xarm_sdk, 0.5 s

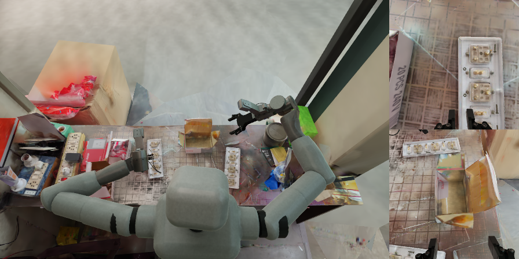R 485 -164 186, -4 75 -66, 100 5 0, 70. L 358 269 69, 46 9 -88, 19 -98 0, 15. Camera -122 2 1182, 51 2 -86, 2 -100 0
right.set_servo_cartesian([484.9, -164.1, 185.8, 179.7, -48.8, 93.2])
right.set_gripper_position(850)
left.set_servo_cartesian([358.3, 268.5, 68.9, 179.7, -27.8, 11.3])
left.set_gripper_position(187)

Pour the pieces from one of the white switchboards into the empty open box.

right.set_servo_cartesian([484.9, -164.2, 185.5, 179.7, -48.7, 93.2])
left.set_servo_cartesian([367.7, 270.2, 60.9, 180.0, -31.9, 10.3])
left.set_gripper_position(140)
